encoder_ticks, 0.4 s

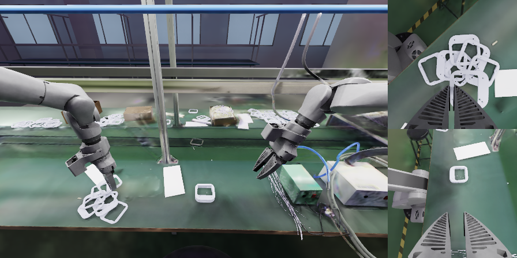R joints 45 -71 -129 -103 37 -17 62, 336 -238 161, 0 41 -91, 100 0 0, 33. L joints -48 53 145 -91 101 -54 27, 337 368 74, 0 -4 -100, 67 74 -3, 8. Base. Camera -117 24 627, 86 0 -50, 0 -100 0
2554,1240,582,881,2469,1853,2757,33,1503,2647,3699,1008,3196,1439,2351,8,0,0,2048

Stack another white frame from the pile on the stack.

2554,1240,582,881,2469,1853,2757,33,1557,2618,3620,1040,3005,1360,2186,0,0,0,2048
